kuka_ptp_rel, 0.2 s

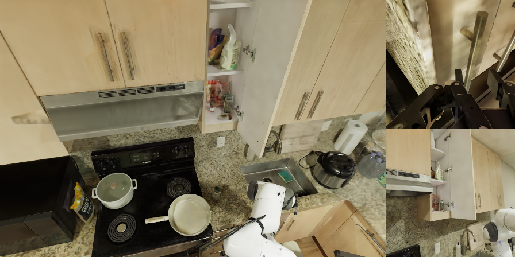R joints -36 89 -7 -102 111 112 104, 354 -127 -47, 67 50 -55, -63 -1 -78, 37. Camera -218 289 1463, 74 -16 -65, -21 -98 0

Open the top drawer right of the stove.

PTP_REL {A1 -0.33, A2 1.67, A3 1.37, A4 2.10, A5 1.06, A6 0.58, A7 -1.15}
GRIP(36.3)
